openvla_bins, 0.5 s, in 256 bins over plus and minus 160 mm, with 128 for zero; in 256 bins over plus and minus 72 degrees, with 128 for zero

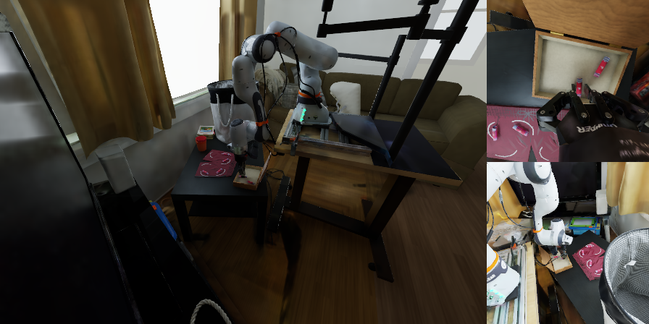R 0 79 1170, 11 83 55, -10 56 -82, 28. Camera 744, 0 -83 -55

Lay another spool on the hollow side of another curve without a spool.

129 130 129 128 128 128 79
